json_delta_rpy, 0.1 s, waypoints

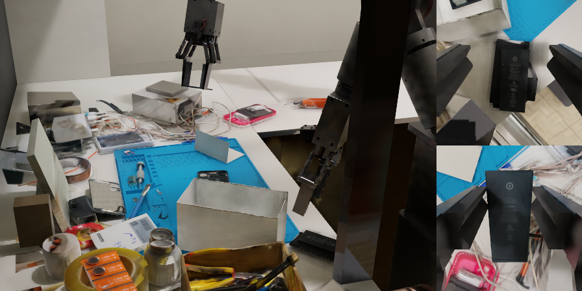R 457 -359 132, 22 26 -94, 78 -62 1, 38. L 372 166 82, 23 -8 -97, -67 -74 -10, 64. Camera 717 917 561, -22 -88 -42, -97 24 0

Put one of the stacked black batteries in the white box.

{"right": {"position": {"x": -0.2, "y": -0.2, "z": -0.2}, "rotation": {"roll": 0.1, "pitch": 0.0, "yaw": 0.2}, "grip": 0.39}, "left": {"position": {"x": 1.4, "y": 3.5, "z": -26.1}, "rotation": {"roll": -0.4, "pitch": 5.0, "yaw": -1.3}, "grip": 0.79}}
